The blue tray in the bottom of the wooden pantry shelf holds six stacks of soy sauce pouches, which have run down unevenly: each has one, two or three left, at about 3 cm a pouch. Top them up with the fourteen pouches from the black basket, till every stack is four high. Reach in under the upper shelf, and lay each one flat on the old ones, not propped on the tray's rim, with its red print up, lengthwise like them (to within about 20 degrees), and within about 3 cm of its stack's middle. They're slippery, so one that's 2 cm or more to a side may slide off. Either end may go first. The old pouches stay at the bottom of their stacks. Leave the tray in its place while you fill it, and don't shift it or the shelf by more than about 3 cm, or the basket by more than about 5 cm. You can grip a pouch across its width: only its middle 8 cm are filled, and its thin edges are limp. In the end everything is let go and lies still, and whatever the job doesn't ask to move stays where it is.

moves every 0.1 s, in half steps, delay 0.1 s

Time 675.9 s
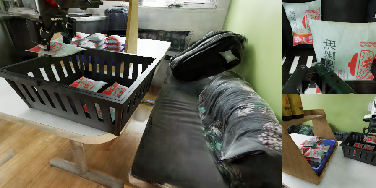C531 R434536370484599507460500408071e370403304

R479502640500546500490
R475504664500554500490
R477506677500558500490
R480508679498560500490
R484512680498560500490
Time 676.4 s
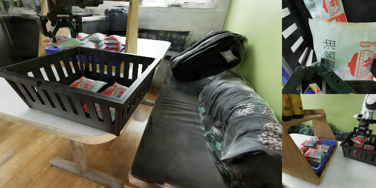C531 R429535394486598512436501423071e376405310

R486514680498562500490
R486516682498562500490
R487518685498562500490
R489520687498562498490
R491522687498562498490
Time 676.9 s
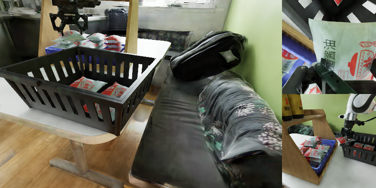C531 R424536425490598515412499452071e386413323

R491526687498562498490
R491530687498562498490
R493536676498558498490
R495538664497554495490
R503544633497546495490
